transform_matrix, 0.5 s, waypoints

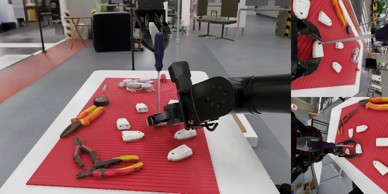R 492 26 251, -22 69 -69, -95 -30 1, 26. L 481 12 15, 37 -75 -54, -90 -44 -1, 61. Camera 483 787 395, 6 -93 -36, -100 -6 0
right matrix: 0.199 -0.955 -0.222 0.492 -0.663 -0.298 0.687 0.026 -0.722 0.010 -0.692 0.251; gripper: 0.026
left matrix: 0.234 -0.898 0.373 0.481 -0.488 -0.440 -0.754 0.012 0.841 -0.006 -0.541 0.015; gripper: 0.061

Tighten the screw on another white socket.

right matrix: 0.203 -0.954 -0.219 0.497 -0.662 -0.299 0.687 0.021 -0.722 0.006 -0.692 0.252; gripper: 0.000
left matrix: 0.236 -0.898 0.371 0.481 -0.487 -0.440 -0.755 0.012 0.841 -0.003 -0.541 0.014; gripper: 0.050
